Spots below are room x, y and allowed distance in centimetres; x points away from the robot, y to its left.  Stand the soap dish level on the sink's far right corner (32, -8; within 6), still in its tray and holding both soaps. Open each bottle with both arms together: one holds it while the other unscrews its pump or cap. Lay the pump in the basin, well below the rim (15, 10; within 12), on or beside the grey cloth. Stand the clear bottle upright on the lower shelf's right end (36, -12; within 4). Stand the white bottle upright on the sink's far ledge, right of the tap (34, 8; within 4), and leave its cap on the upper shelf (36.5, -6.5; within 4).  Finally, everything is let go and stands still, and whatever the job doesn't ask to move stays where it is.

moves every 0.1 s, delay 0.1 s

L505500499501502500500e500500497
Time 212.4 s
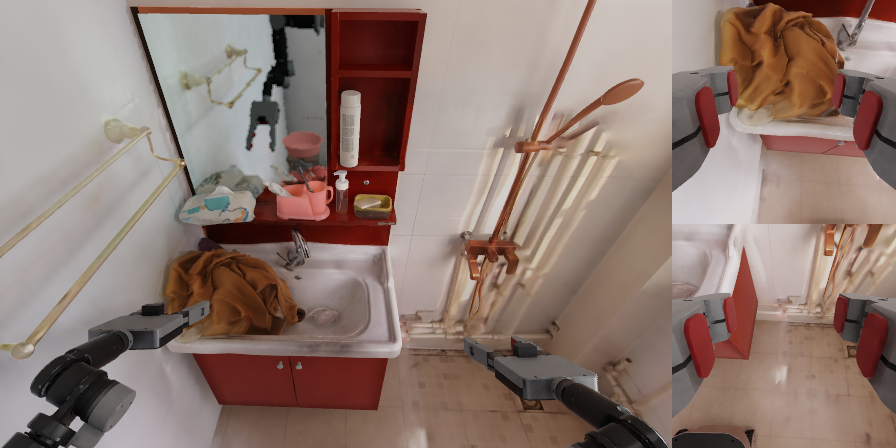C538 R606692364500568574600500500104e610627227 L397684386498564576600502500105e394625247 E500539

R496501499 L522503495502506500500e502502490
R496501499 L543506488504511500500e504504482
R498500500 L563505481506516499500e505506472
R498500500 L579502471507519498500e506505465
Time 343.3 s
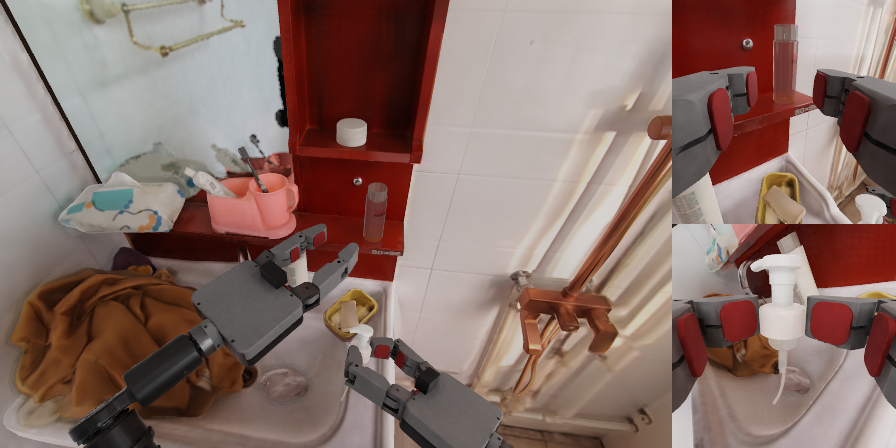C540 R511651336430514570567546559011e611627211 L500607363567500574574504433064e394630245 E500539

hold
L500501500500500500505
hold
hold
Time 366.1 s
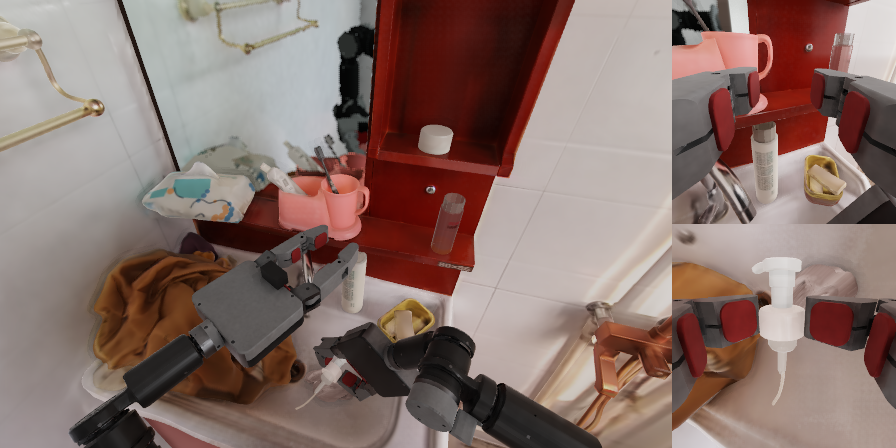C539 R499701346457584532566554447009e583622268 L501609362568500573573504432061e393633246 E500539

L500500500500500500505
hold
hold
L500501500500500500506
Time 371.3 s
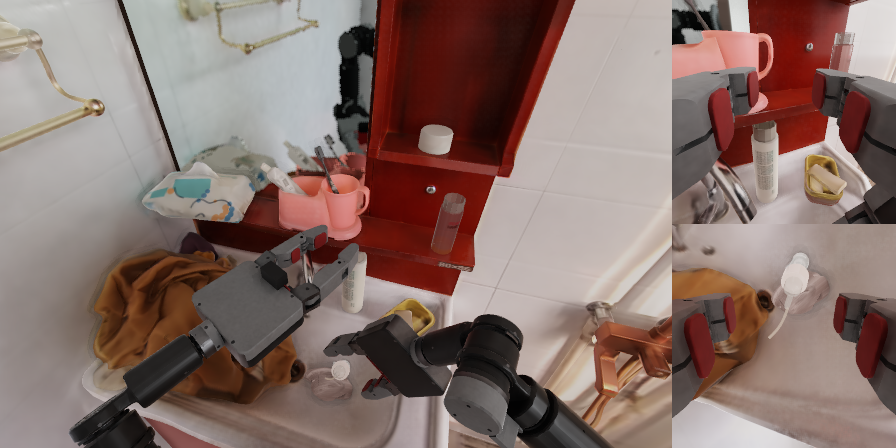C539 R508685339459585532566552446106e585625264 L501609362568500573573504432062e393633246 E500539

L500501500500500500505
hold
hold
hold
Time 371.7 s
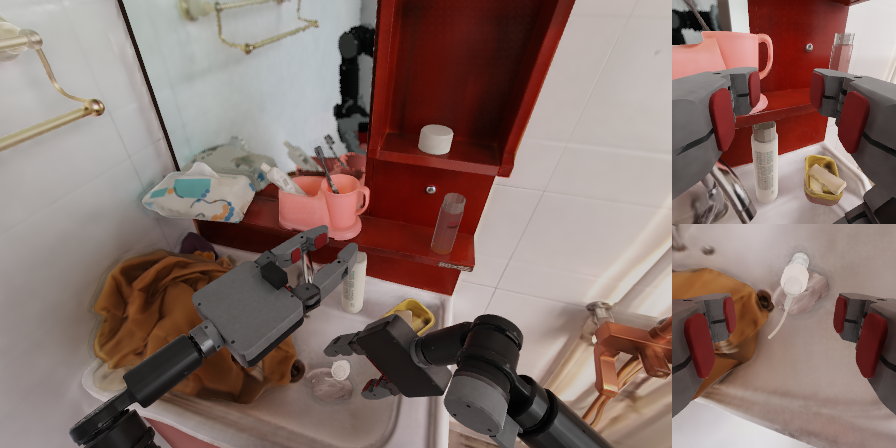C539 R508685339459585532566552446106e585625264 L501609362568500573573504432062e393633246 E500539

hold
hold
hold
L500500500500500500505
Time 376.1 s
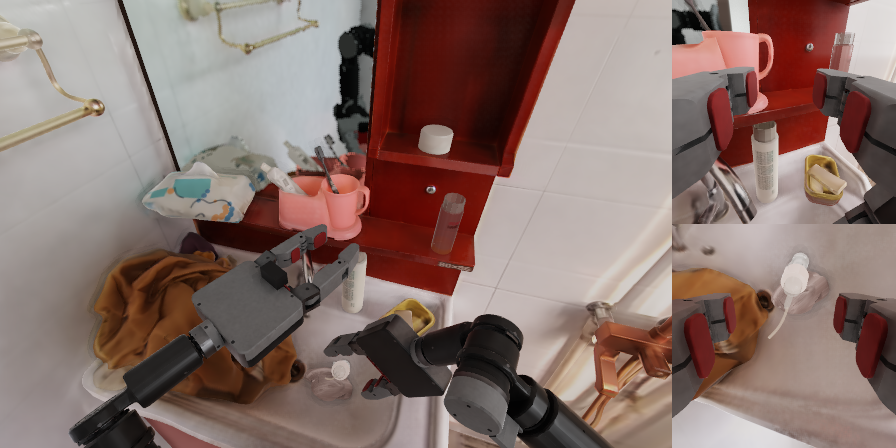C539 R508685339459585532566552446106e585625264 L501609362568500573573504432066e393633246 E500539

hold
L500500500500500500505
hold
hold
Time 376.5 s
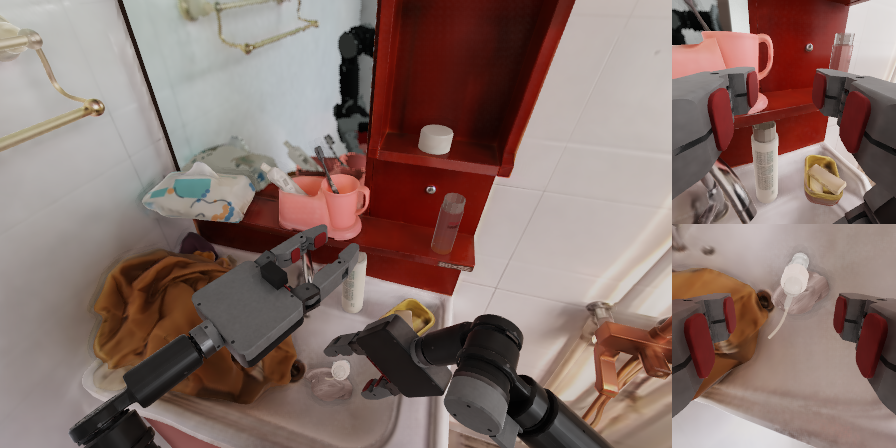C539 R508685339459585532566552446106e585625264 L501609362568500573573504432063e393633246 E500539

L500500500500500500505
hold
hold
hold
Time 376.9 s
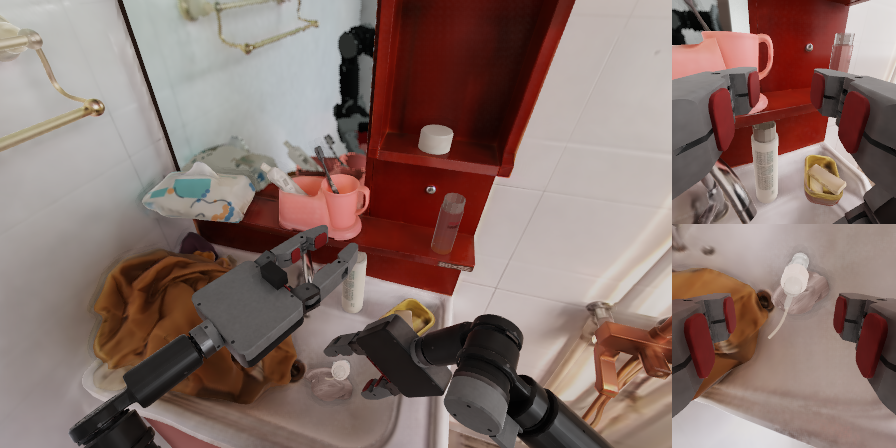C539 R508685339459585532566552446106e585625264 L501609362568500573573504432063e393633246 E500539

hold
hold
hold
L500501500500500500505
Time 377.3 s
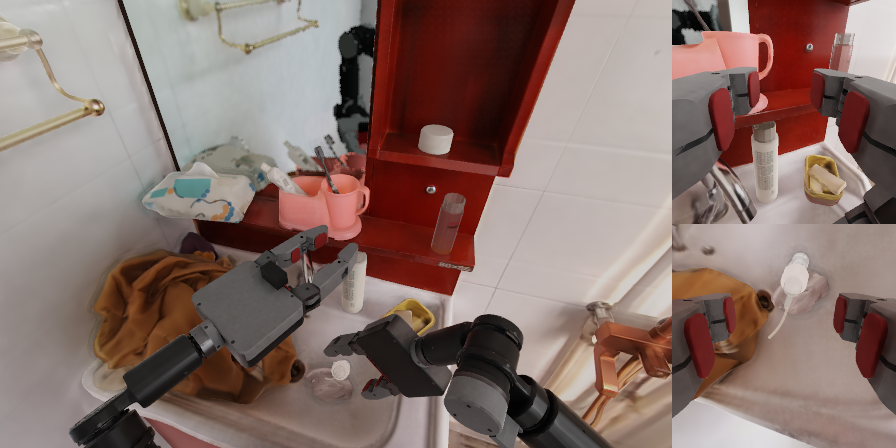C539 R508685339459585532566552446106e585625264 L501609362568500573573504432064e393633246 E500539

hold
hold
L500500500500500500505
hold
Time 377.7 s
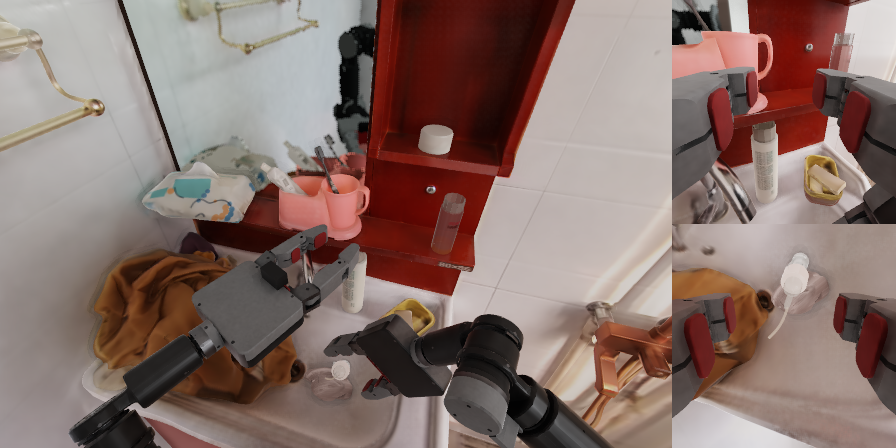C539 R508685339459585532566552446106e585625264 L501609362568500573573504432066e393633246 E500539

hold
hold
hold
hold
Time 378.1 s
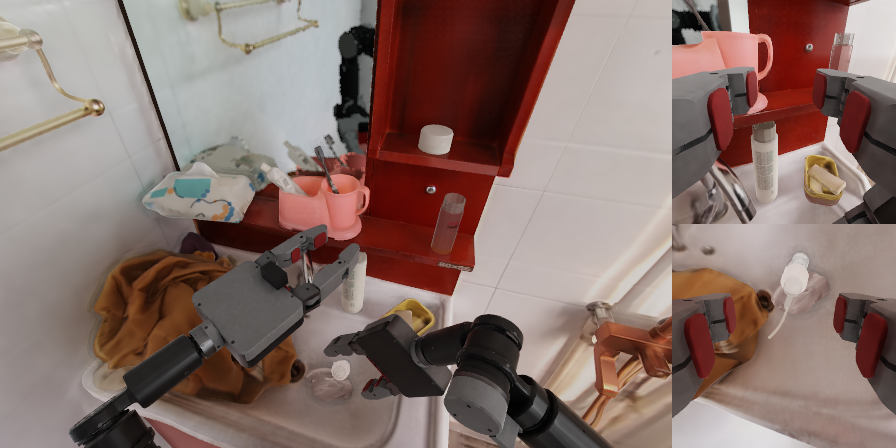C539 R508685339459585532566552446106e585625264 L501609362568500573573504432064e393633246 E500539

hold
L500500500500500500505
hold
hold
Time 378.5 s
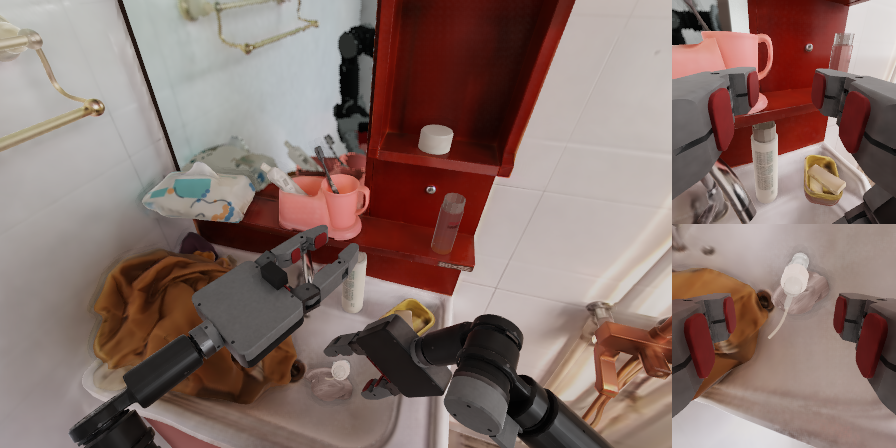C539 R508685339459585532566552446106e585625264 L501609362568500573573504432062e393633246 E500539

L500501500500500500506
hold
hold
hold
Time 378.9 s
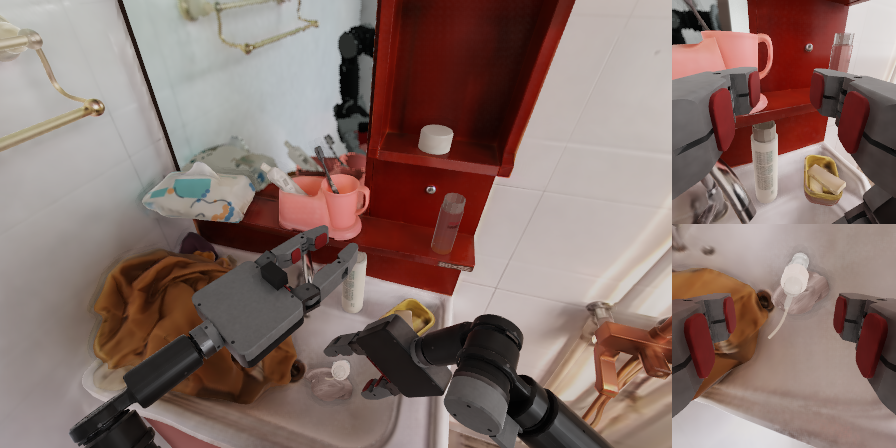C539 R508685339459585532566552446106e585625264 L501609362568500573573504432063e393633246 E500539

hold
hold
hold
hold
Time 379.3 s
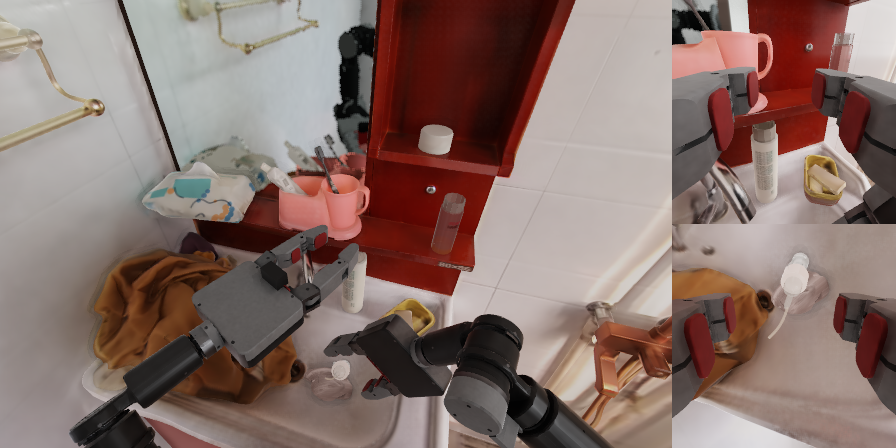C539 R508685339459585532566552446106e585625264 L501609362568500573573504432065e393633246 E500539

hold
hold
L500500500500500500505
hold
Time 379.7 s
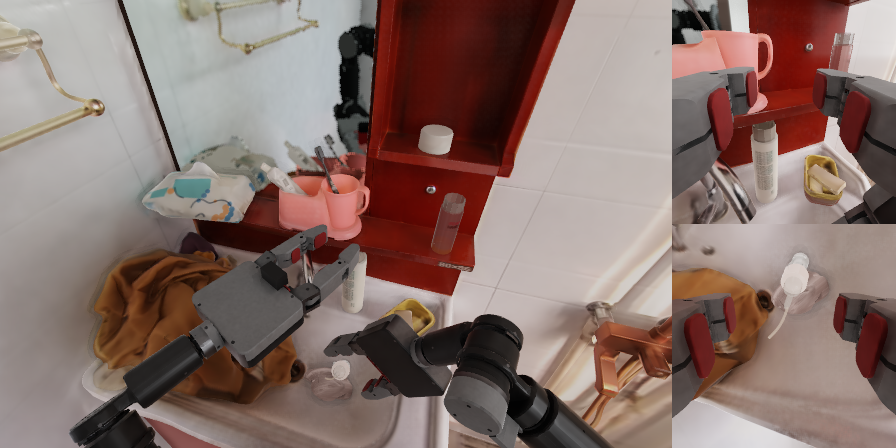C539 R508685339459585532566552446106e585625264 L501609362568500573573504432065e393633246 E500539

hold
hold
hold
hold
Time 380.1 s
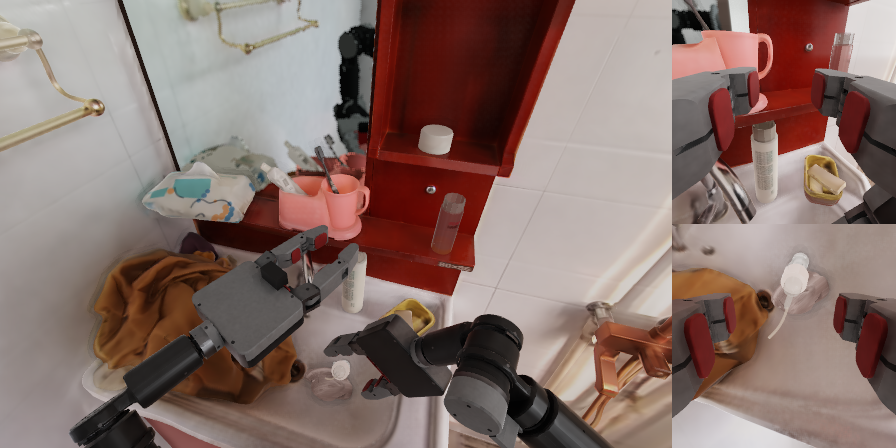C539 R508685339459585532566552446106e585625264 L501609362568500573573504432062e393633246 E500539

L500500500500500500505
hold
hold
L500500500500500500505
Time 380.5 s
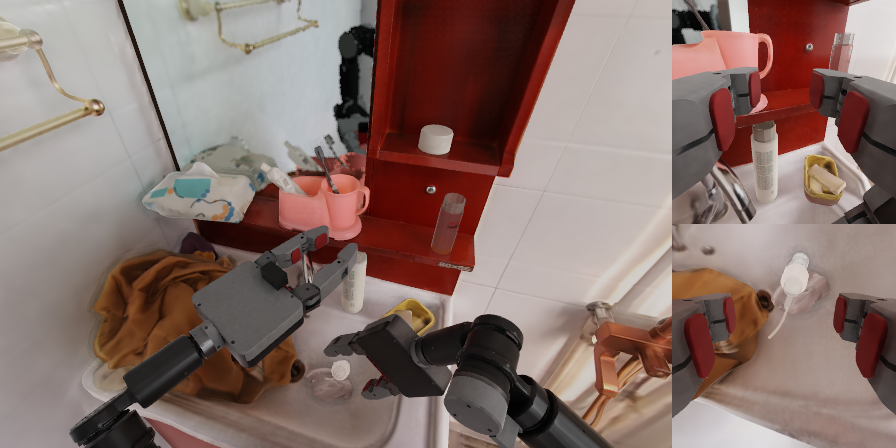C539 R508685339459585532566552446106e585625264 L501609362568500573573504432062e393633246 E500539

hold
hold
hold
hold
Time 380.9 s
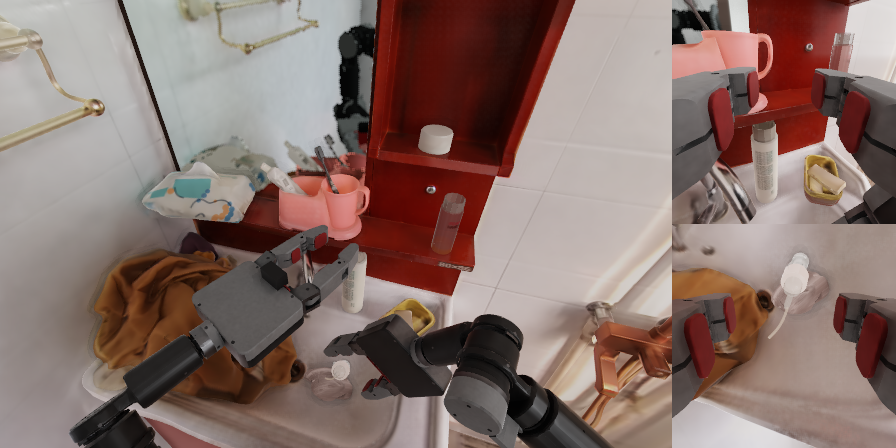C539 R508685339459585532566552446106e585625264 L501609362568500573573504432065e393633246 E500539

hold
hold
L500500500500500500505
hold
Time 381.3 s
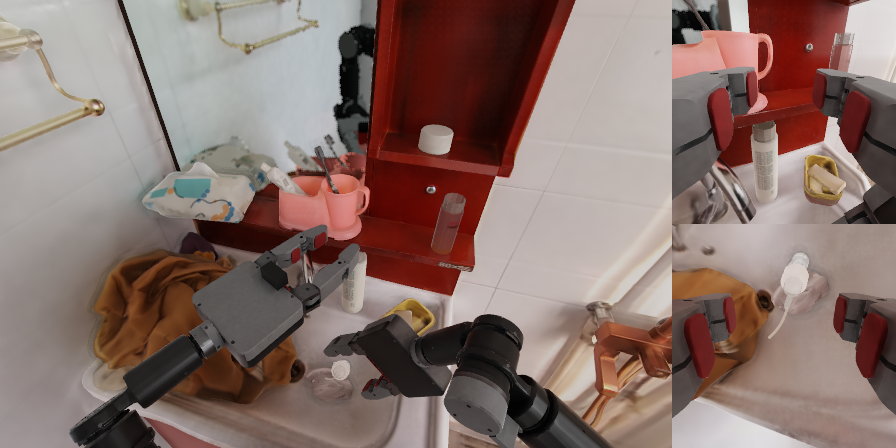C539 R508685339459585532566552446106e585625264 L501609362568500573573504432065e393633246 E500539

hold
L500500500500500500507
hold
hold
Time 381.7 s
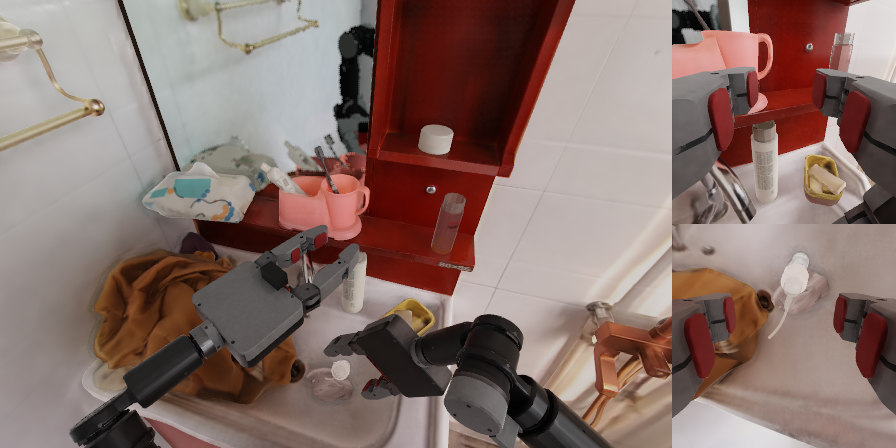C539 R508685339459585532566552446106e585625264 L501609362568500573573504432063e393633246 E500539

L500500500500500500505
hold
hold
hold
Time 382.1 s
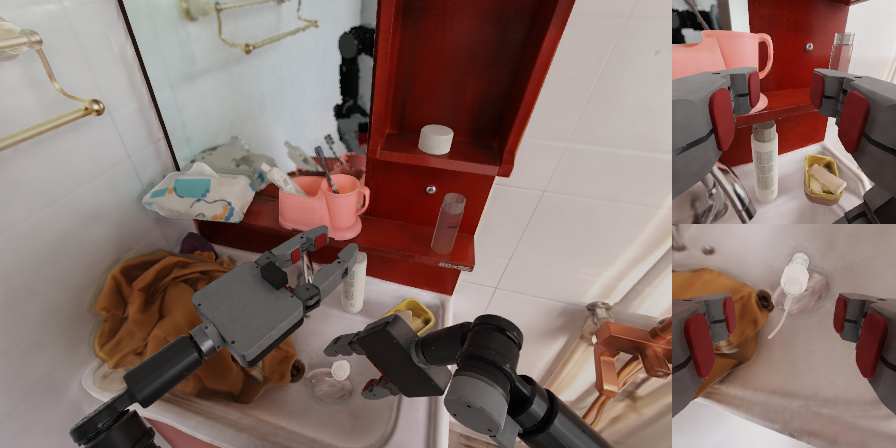C539 R508685339459585532566552446106e585625264 L501609362568500573573504432062e393633246 E500539

hold
hold
hold
L500500500500500500505
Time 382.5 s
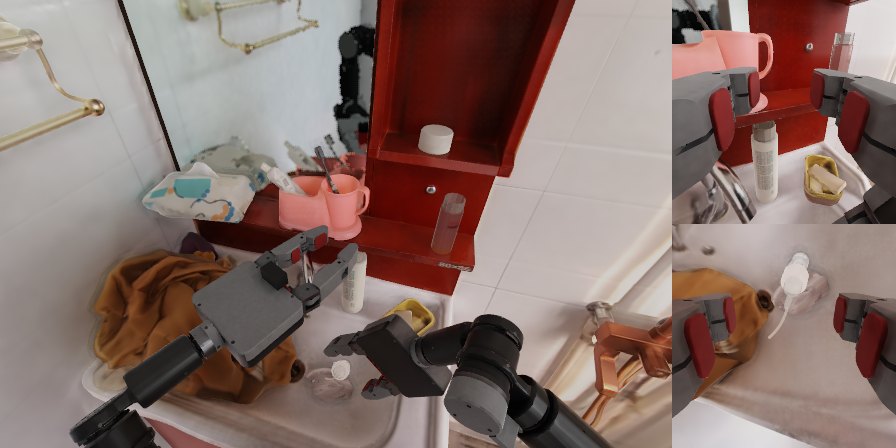C539 R508685339459585532566552446106e585625264 L501609362568500573573504432064e393633246 E500539

hold
hold
L500500500500500500505
hold
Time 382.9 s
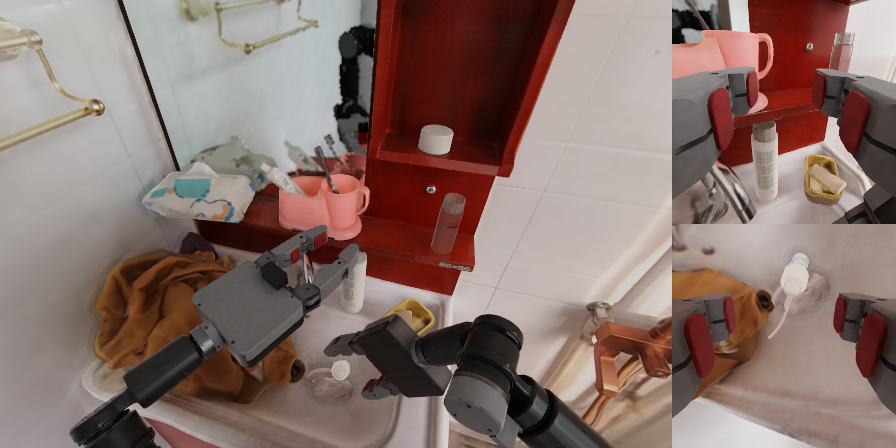C539 R508685339459585532566552446106e585625264 L501609362568500573573504432066e393633246 E500539

hold
hold
hold
hold
